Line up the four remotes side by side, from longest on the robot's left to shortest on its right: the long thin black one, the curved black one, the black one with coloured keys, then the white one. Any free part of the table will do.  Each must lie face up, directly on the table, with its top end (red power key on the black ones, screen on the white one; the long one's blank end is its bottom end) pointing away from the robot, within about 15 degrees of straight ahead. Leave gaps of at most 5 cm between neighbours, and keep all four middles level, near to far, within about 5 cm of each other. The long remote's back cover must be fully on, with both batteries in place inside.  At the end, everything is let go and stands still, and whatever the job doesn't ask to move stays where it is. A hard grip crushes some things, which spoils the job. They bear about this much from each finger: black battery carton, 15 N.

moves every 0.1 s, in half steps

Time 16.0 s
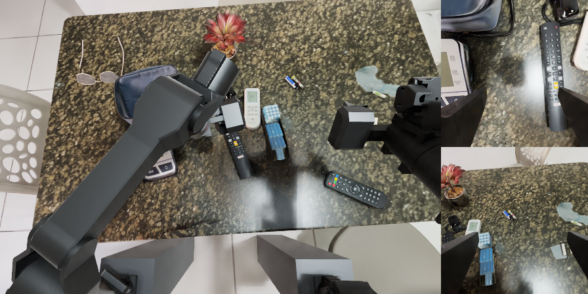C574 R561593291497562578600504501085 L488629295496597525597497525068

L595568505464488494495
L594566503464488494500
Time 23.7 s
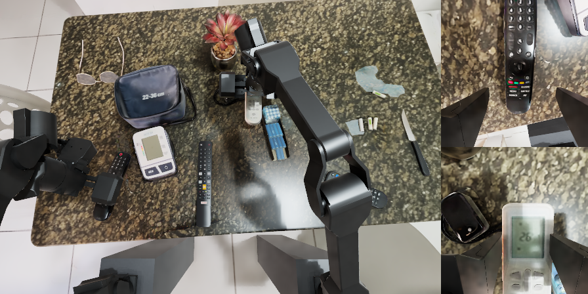C574 R518649330497595531600504499038 L423640263500600501598500479065

R499460498506500504490
R499488498
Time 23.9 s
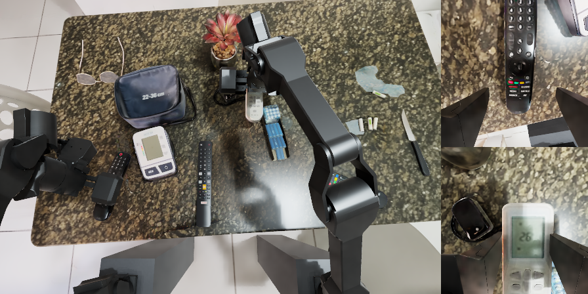C574 R518646330496594533600505499038 L423640263500600501598500479065

hold
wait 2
R503500468
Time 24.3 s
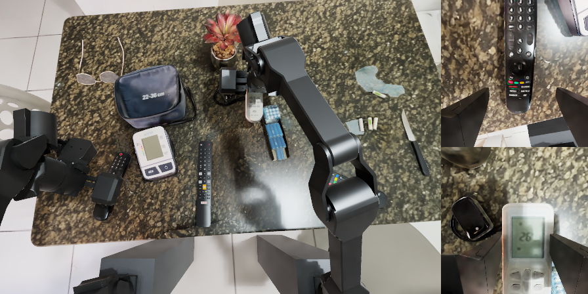C574 R519646329496594533600505499038 L423640263500600501598500479065

R504500437497498499490
R508500402495498498490
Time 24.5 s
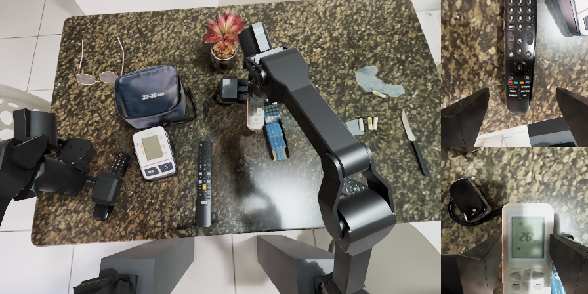C574 R519646322496595532600505500038 L423640263500600501598500479065

R508494382
R510496372495500498490
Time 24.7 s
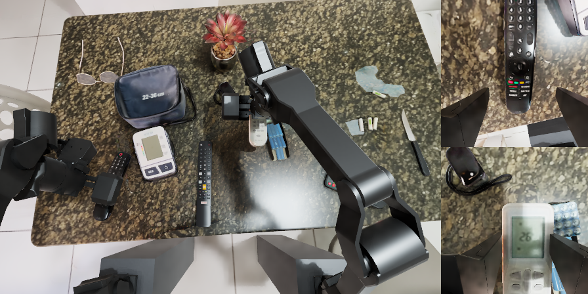C574 R520645309496595530600504500038 L423640263500600501598500479065

R510496372
R516496372495500498490
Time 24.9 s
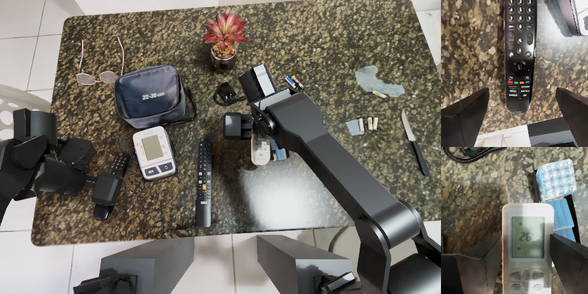C574 R521644296497596529600503500038 L423640263500600501598500479065

R522498371495498498490
R548500383495498498490
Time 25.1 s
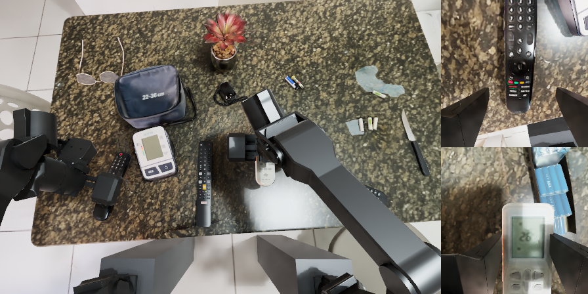C574 R524643284497596527600503500038 L423640263500600501598500479065

R567502392494498496490
R575520424495500498490
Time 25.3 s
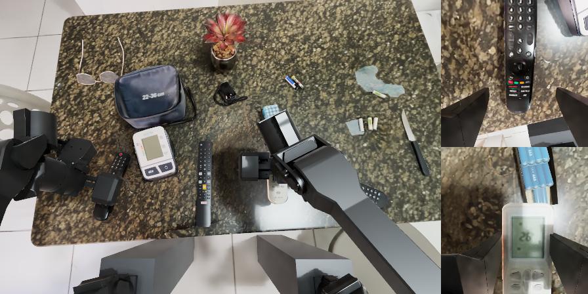C574 R531644274498597526600502500038 L423640263500600501598500479065

R572536447495500498490
R544556476
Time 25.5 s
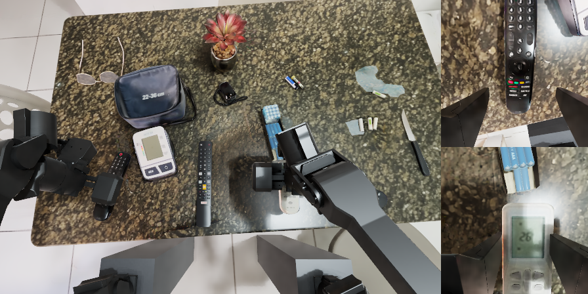C574 R538648270499597524600501500038 L423640263500600501598500479065

R516566493
R502556499
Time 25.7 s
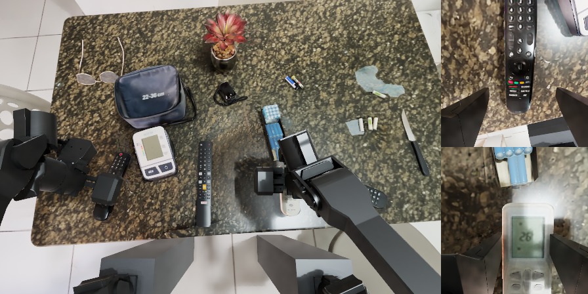C574 R539654269499597524600501501038 L423640263500600501598500479065

R500540500
R500530500
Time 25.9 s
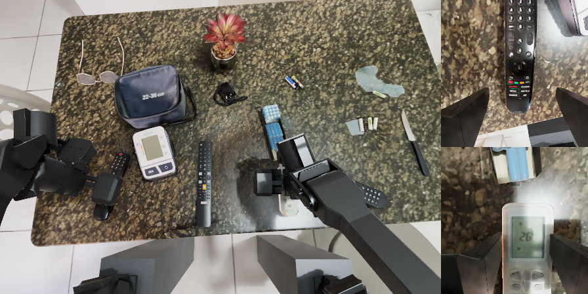C574 R539658269498597524600501501038 L423640263500600501598500479065

R500526500
R500514500
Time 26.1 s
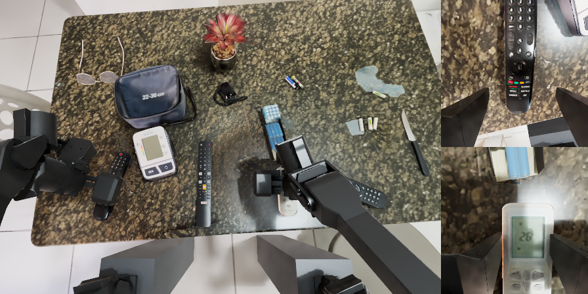C574 R539660269499597524600501501038 L423640263500600501598500479065

R500506500
hold
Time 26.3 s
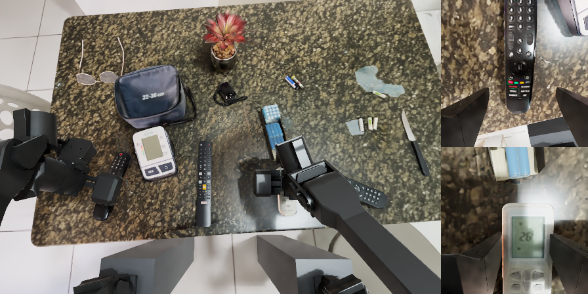C574 R539660269499597524600501501038 L423640263500600501598500479065

hold
R500500500500500500514 L501528502
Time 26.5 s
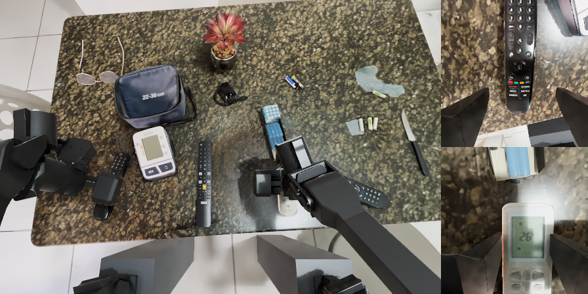C574 R539660269499597524600501501038 L423641263500600501598500479065

R499500498500500500509 L499556503
R500500500500500500518 L498568501
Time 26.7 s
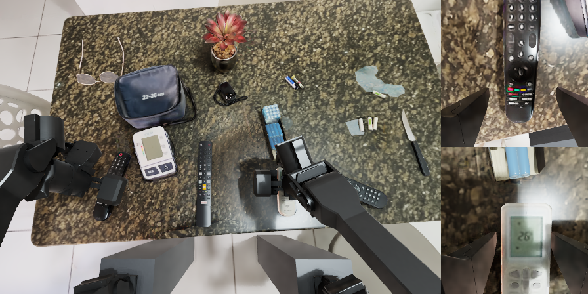C574 R539660269499597524600501501051 L423647264500600501598500479065

R500500500500500500507 L498564501
R499474498500500500507 L500554500
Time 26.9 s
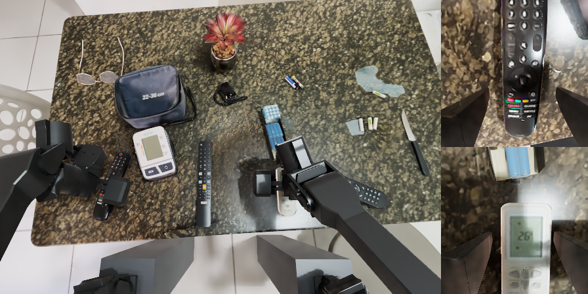C574 R539660269498597524600501501059 L423653264500600501598500480065

R500448500 L500544500
R503428501497478497500 L500532500
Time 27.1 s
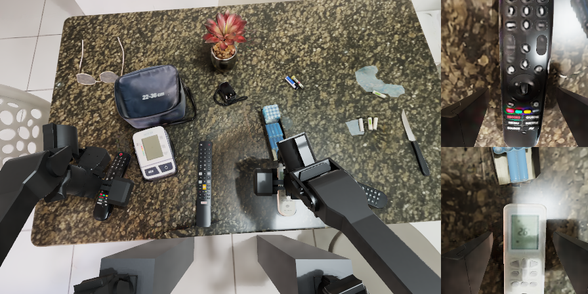C574 R539654269499597524600501502058 L423657264500600501598500480065

R507428497490458493500 L500526500
R540444495490444493500 L500516500499500498477
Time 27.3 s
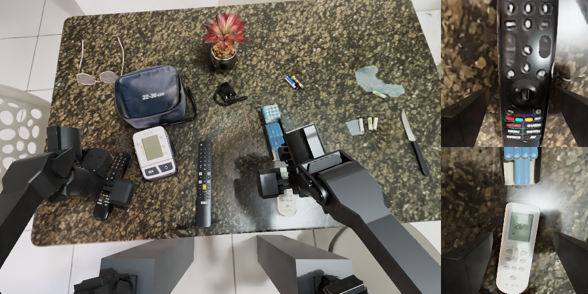C574 R541647269496598520598500519058 L423659264500600501598500480059

R571464487490444492500 L498508501499502498477
R598484484489444490506 L497502499500500500471
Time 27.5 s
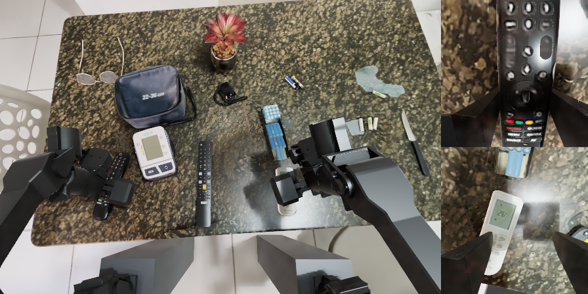C574 R549644267495599515593499538058 L422660264500600501598500479041

R604492483487442491506 L499504498500500500483
R609496483488442492508 L500504500500500500484
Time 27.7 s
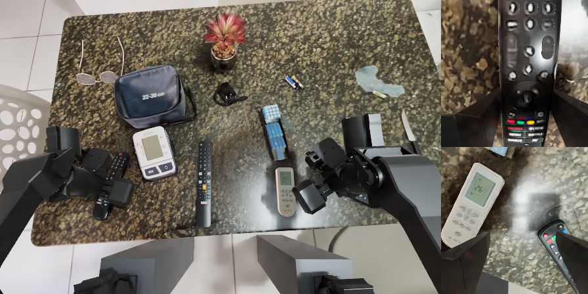C574 R560643265495599510583499555063 L422660264500600501598500479039

R606496482488438492500 L501502497499500498486
R605498480487440491505 L499480498499500498486
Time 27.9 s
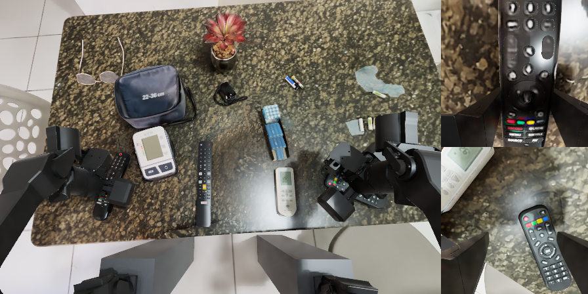C574 R568643264495600506574500568065 L422660264500600501598500479039

R606496482487442491500 L501460497498500501486
R588496486490452492505 L501436502
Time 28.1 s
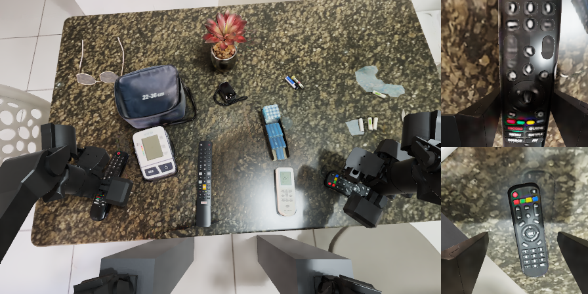C574 R581643262496600500554502584067 L422655264501600500598499479039

R572498489492460493500 L500428500
R535500495497478497500 L499434503
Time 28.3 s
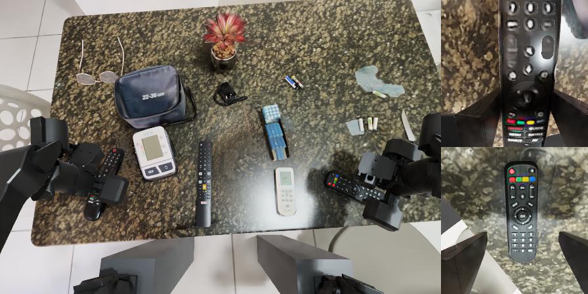C574 R587642261498600498544503590069 L422648264500600500598500479039

R512500497497494499500 L500446500
R498500501 L500470500
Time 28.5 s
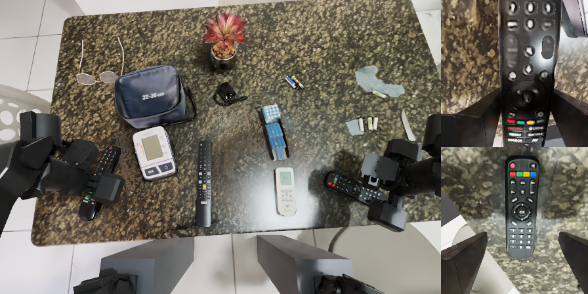C574 R587643261498600497543504590069 L422643264500600500598500479039

R500500500 L500490500
hold
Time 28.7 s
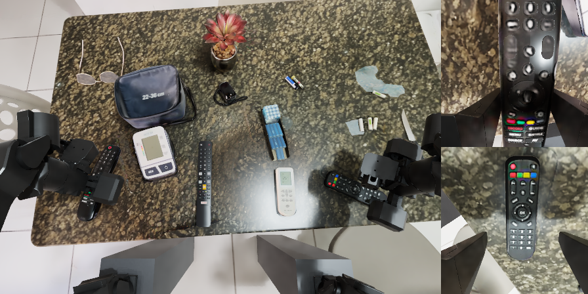C574 R587643261498600497543504590069 L422643264500600500598500479039

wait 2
L532498498499498498490
L564496499501496497490
